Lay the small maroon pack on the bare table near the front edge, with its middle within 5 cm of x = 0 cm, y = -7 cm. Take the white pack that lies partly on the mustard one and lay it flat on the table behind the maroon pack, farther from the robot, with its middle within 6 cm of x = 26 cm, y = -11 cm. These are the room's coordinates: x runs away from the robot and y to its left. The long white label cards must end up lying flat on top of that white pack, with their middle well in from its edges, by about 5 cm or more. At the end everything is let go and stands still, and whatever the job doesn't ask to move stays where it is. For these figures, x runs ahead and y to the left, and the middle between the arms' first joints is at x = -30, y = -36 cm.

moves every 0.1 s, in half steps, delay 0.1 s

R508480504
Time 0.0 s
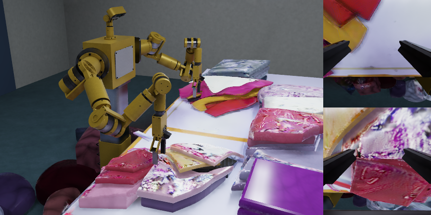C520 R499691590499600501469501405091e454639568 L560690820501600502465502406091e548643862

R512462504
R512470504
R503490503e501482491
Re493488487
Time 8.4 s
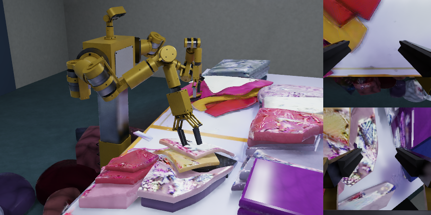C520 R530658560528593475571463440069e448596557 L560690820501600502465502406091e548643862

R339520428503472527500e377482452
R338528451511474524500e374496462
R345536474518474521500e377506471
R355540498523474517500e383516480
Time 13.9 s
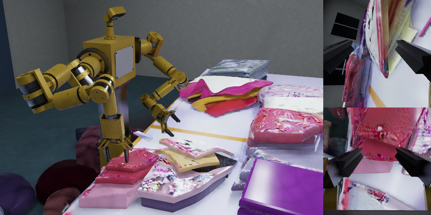C520 R455678565504597524599499490069e389605546 L522696686551521417465594503074e530647788

L530508487502504499500
L530508487
L530506489500504500500
L524506489
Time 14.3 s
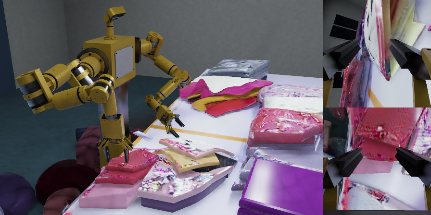C520 R455678565504597524599499490069e389605546 L527698683548522415465594505061e534644790

L520512491
L511520490
L507526491
L506524487
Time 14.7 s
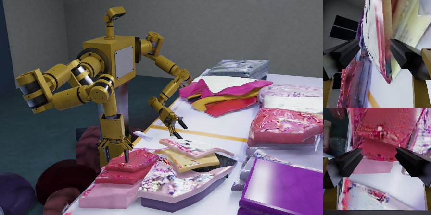C520 R455678565504597524599499490069e389605546 L531700681548522415466594505061e535643790

L509522482
L506514487
L508508487
L510508480
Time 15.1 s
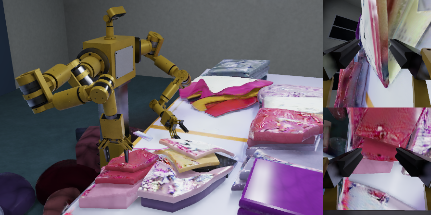C520 R455678565504597524599499490069e389605546 L532704678548522415466594505061e533644789

L512506474
L511504477
L512504479
L513504476
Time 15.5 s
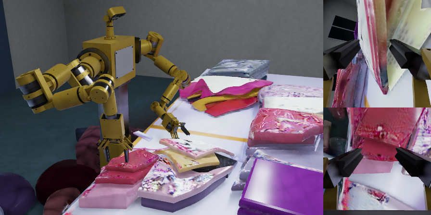C520 R455678565504597524599499490069e389605546 L535706674547522415466594505061e532644788

L514504474
L512504479
L502496493497502497487
L493490505494502496487
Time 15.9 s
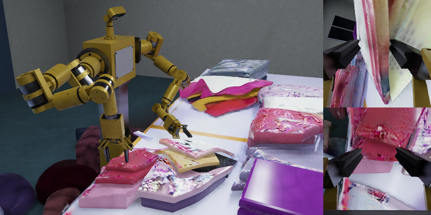C520 R455678565504597524599499490069e389605546 L537707670547521415466594505059e531644786

L491486510489500493481
L491482510484500491490
L490480508485500493484
L490478508487500492490
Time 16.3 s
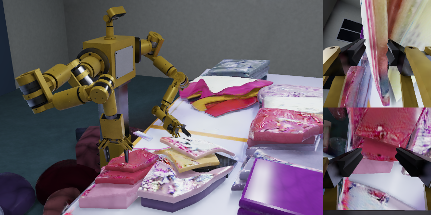C520 R455678565504597524599499490069e389605546 L536703671548511413471596496037e529647787

L491478505489500493476
L495482504492500494482
L496484501494500496477
L496488501495500498479
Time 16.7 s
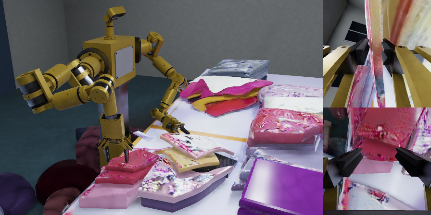C520 R455678565504597524599499490069e389605546 L534699672548502413475596489022e526650787

L500488500496500499479
L500490500497500499479
L500490500
L500488500
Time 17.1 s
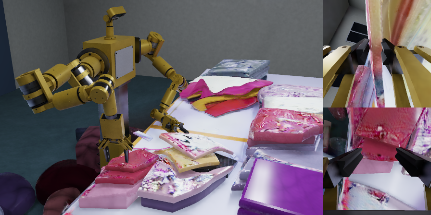C520 R455678565504597524599499490069e389605546 L534697673548500412476596487022e526651787

L502484499
L502482499
L502470499
L502458499
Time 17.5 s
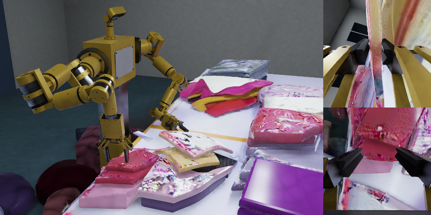C520 R455678565504597524599499490069e389605546 L533694672548500412476596487021e527649787

L502442499
L502432499
L504428499
L504428499
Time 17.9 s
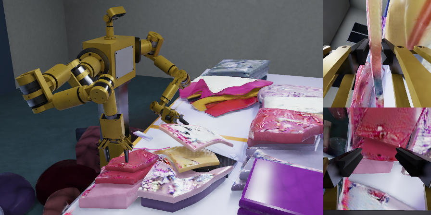C520 R455678565504597524599499490069e389605546 L533681672548500412476596487021e532642787

L504456499
L504484499
hold
hold
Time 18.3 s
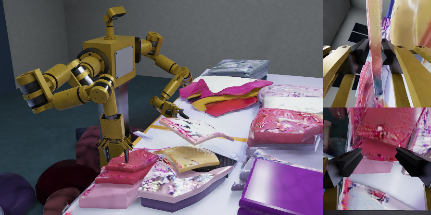C520 R455678565504597524599499490069e389605546 L533676672548500412476596487021e535639787

hold
L512506515502498499490e505504509
L548528559504492494490e522514537
L591556620509484488490e539528573
L618580679514478486490e549538608
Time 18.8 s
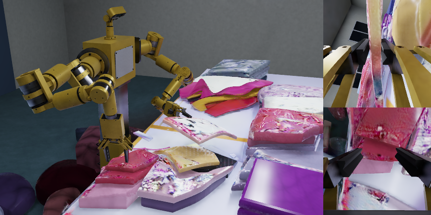C520 R455678565504597524599499490069e389605546 L540678680551499414480597487021e538640793

L623586724517474488490e550540635
L616582750519472489490e542536650
L596568753520472491490e529528653
L572550733519474493490e516518641
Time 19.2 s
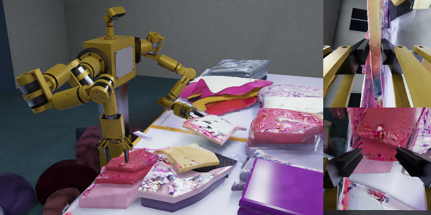C520 R455678565504597524599499490069e389605546 L562693725565503424490599495021e547647817

L548534689516478497490e506510612
L527518620510486499490e502504571
L512508551504494499490e500502530
L505502513
